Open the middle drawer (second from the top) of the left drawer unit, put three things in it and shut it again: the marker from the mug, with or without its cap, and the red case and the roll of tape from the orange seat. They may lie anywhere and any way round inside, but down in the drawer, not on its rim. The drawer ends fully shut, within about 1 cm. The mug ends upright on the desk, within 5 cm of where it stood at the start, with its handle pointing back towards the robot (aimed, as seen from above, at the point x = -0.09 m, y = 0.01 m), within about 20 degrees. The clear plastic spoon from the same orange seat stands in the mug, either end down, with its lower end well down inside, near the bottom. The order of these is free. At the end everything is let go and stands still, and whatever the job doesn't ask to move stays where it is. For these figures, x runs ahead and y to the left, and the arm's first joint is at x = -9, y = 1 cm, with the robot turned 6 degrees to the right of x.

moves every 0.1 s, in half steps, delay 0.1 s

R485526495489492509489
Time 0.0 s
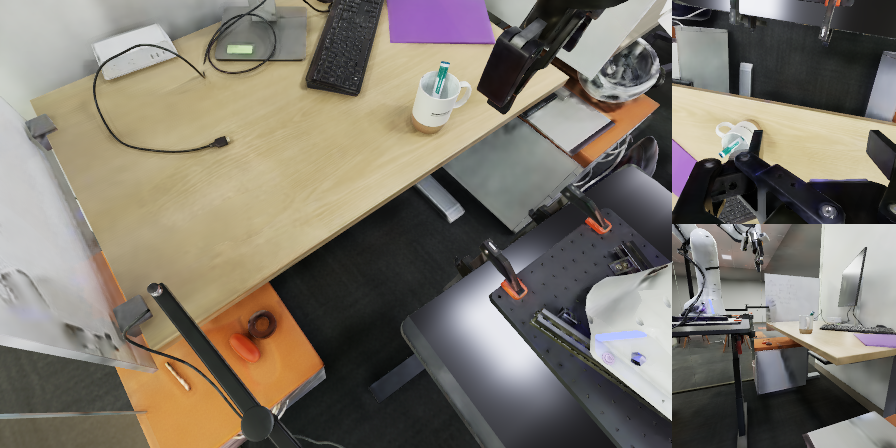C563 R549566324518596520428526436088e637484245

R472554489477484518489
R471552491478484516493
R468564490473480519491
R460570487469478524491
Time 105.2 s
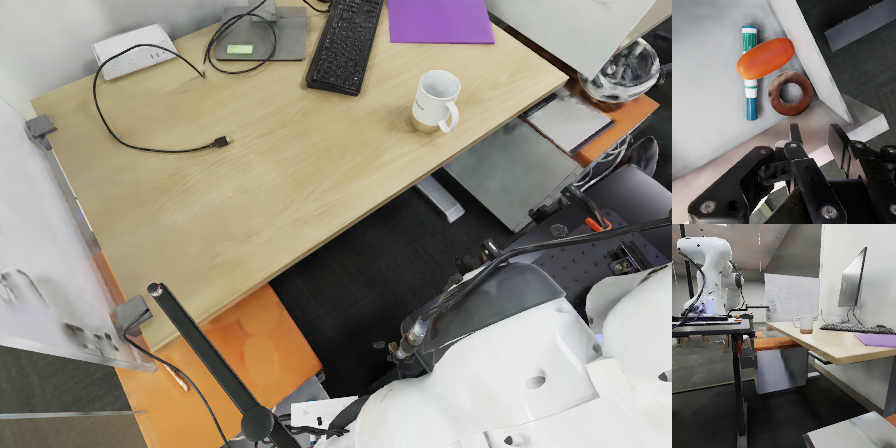C563 R504741230505600506599494512030e541575251

R518484495497478495488
R523484495498474493493
R531486489496470492485
R539488483496466492490
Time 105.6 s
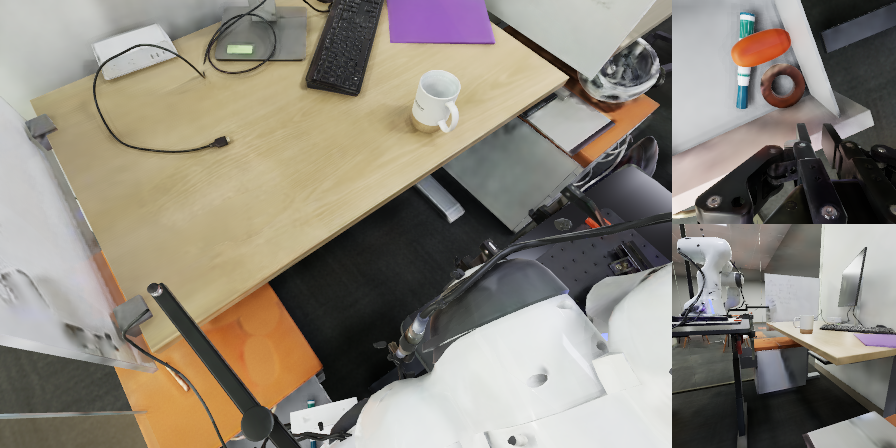C563 R507740228507600505597492523017e540573251

R549500478494464494485
R554510477494466494492
R544514481495472496495
R531522487496476499500
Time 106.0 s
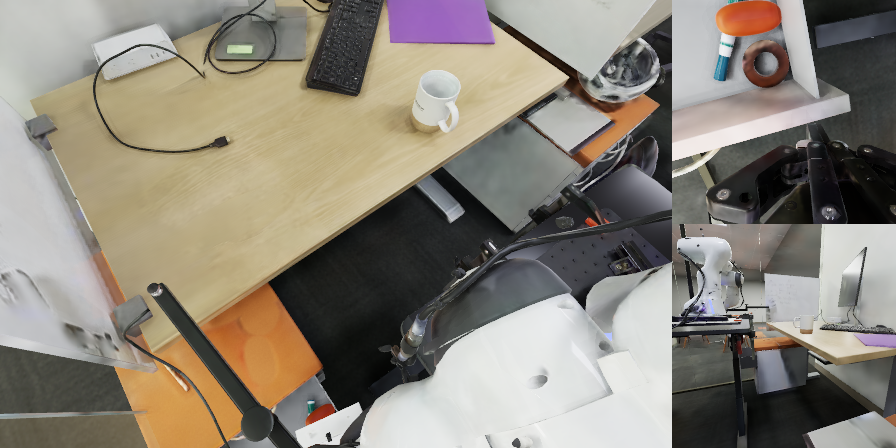C563 R515739224511599505591488539000e540572251

R520530492497480501500
R514536494499482502500
R512538495499484504500
R506540496499486504500
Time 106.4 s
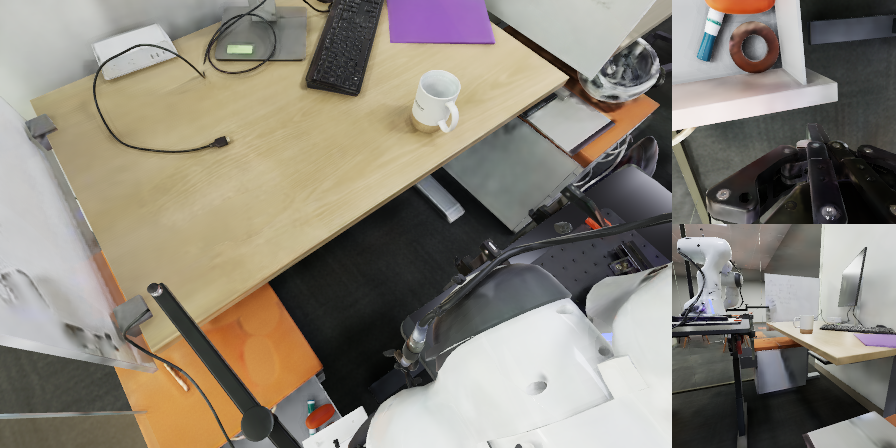C563 R520741223513599505587486547001e541572250

R499540496498488506500
R495540496500490506500
R493538496500490506500
R492538498500490506500
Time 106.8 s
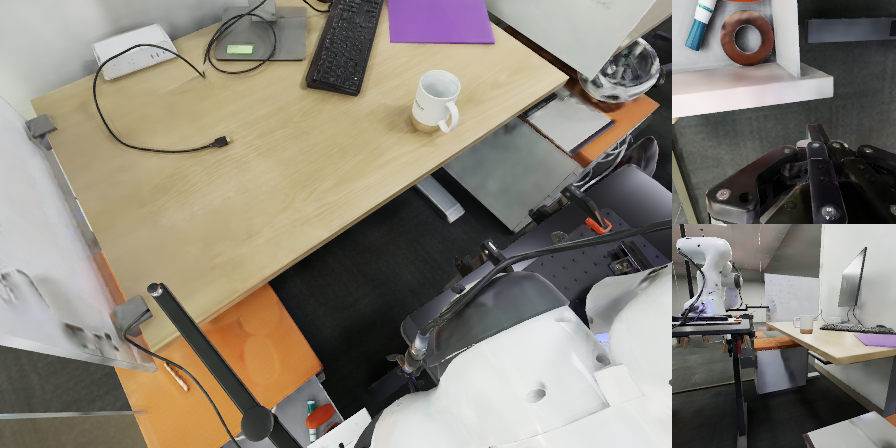C563 R523743223514599506585485551001e542574249

R490534499500492506500
R485530501500494506500
R482526503500494506500
R482524503500494506500
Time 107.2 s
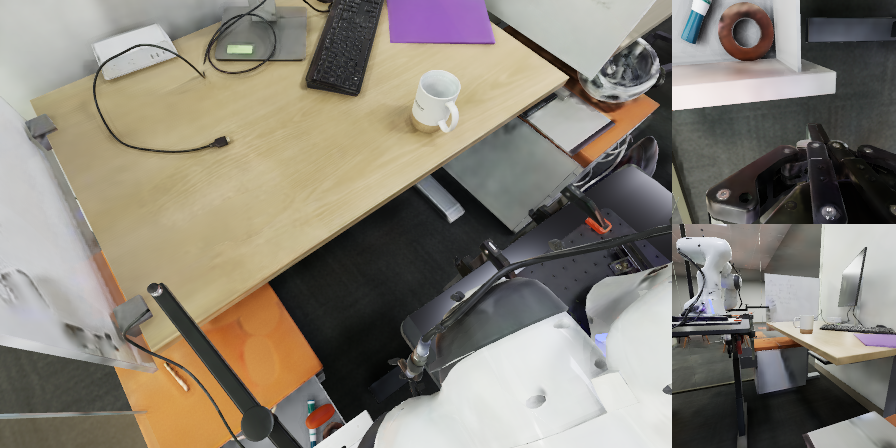C563 R524745222513599506584485553001e542576248

R484522503500496506500
R484522505500496506500
R486520504
R489516501
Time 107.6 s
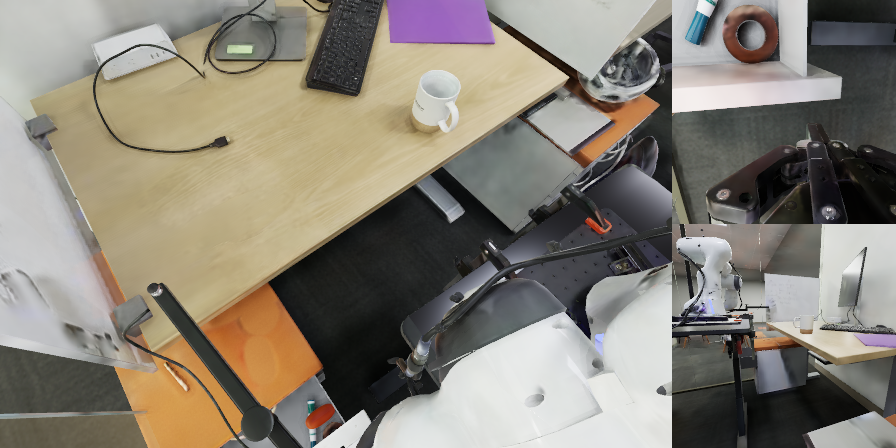C563 R523746222512599506582486555001e543577249

R492508498
R496502494
R497498497
R501496498
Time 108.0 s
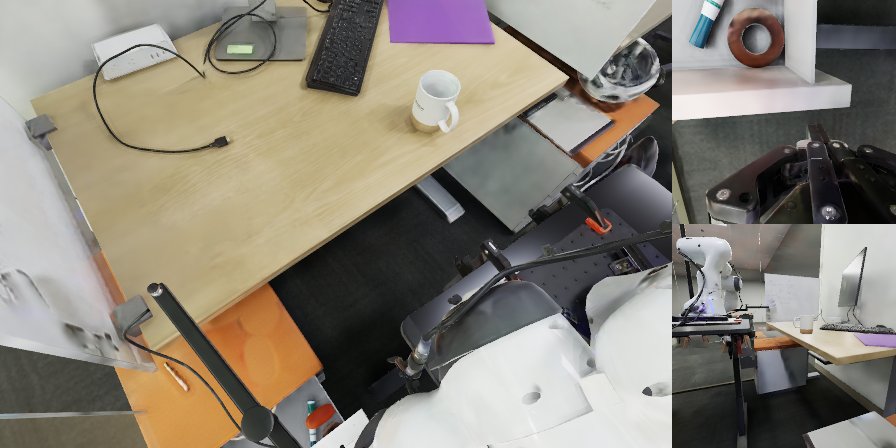C563 R522748222511599506582488555001e543580249

R502496501
R502496501
R501496503
R501496503
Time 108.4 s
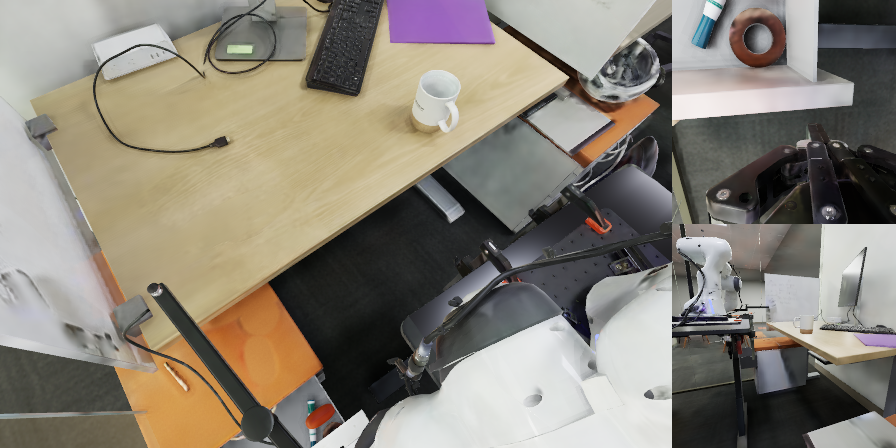C563 R522748222510599506583488555001e543580249

R501496503
R502496501
R502496501
R485498527508496501500
R469502551516494503500
R458502564522492505500
R450502572525490506500
R441504580529490507500
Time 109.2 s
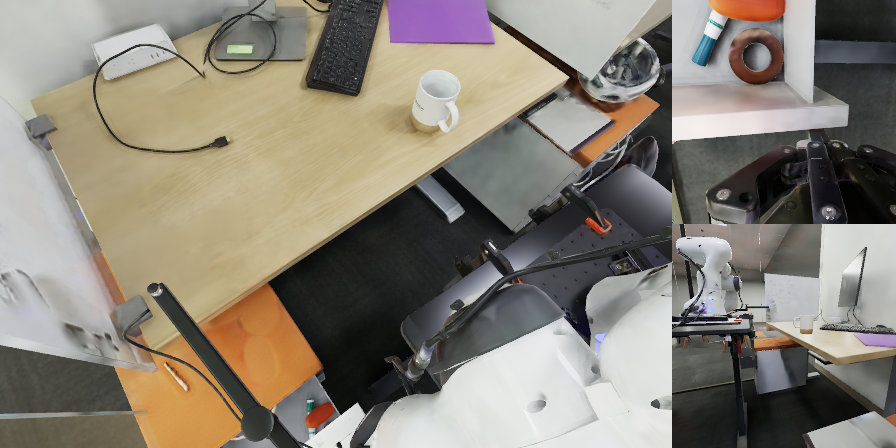C563 R519748228508599511582487556001e544580248

R440504582529492507500
R434504588529494509500
R433506592526494510500
R436508587524496512500
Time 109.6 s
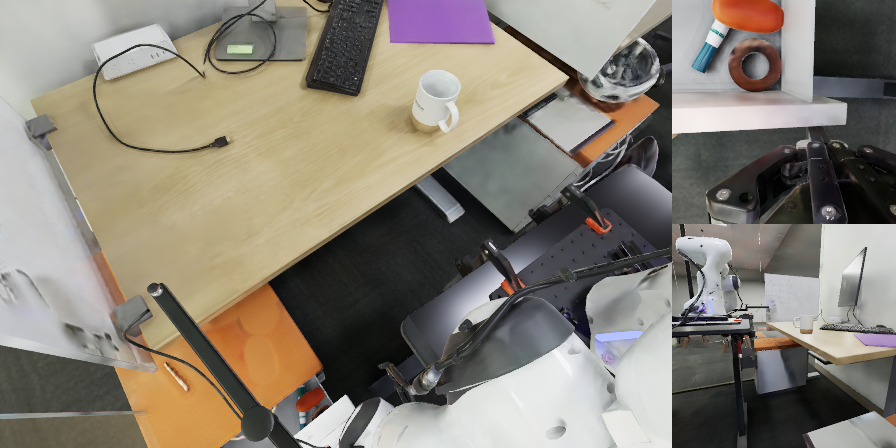C563 R511748238504597523580483558001e545580245

R436510589524496512500
R433512590524496512500
R439512583522496511500
R441510580519496512500
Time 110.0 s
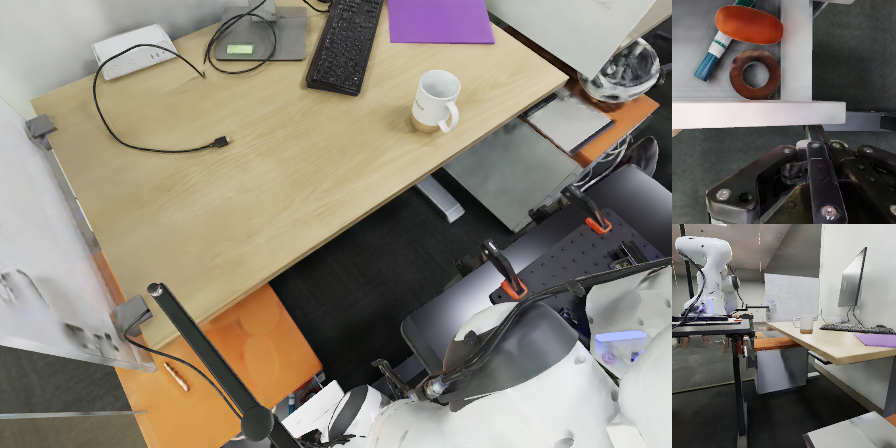C563 R503748249497595532580483558001e546582245

R447510573515496511500
R452508564514498509500e501528523
R459508556510498507500e498524525
R464508547509498505500
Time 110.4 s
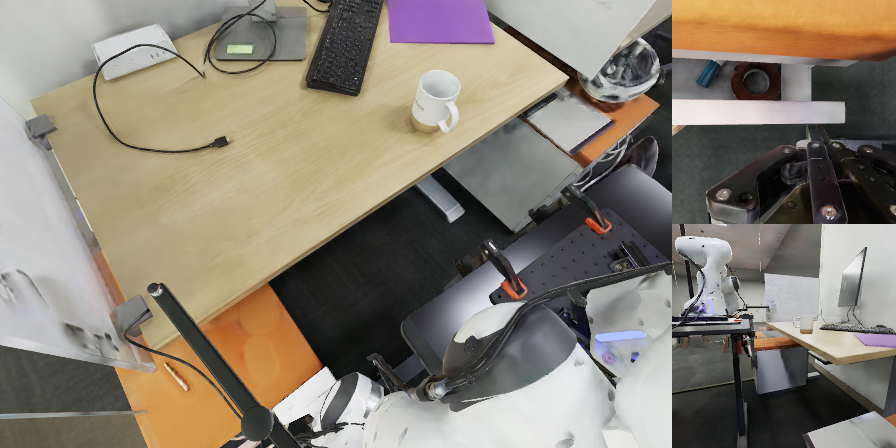C563 R497748258492592538580483558001e547585246

R471508539507500504500
R474508534506500502500
R477508532506502502500
R478508531
